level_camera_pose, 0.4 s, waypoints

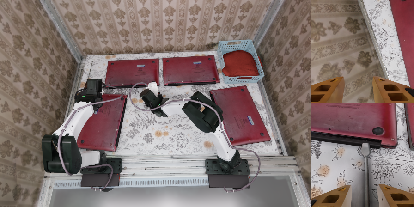R -64 934 576, -14 60 79, 98 -2 19, 26. L -413 812 480, -67 62 41, 52 79 -33, 32. Camera 976, -5 87 49, 100 5 0
R484733394486560579598498519026 L397703370433562541552579467032

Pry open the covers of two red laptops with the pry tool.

R483743399485559579598499520026
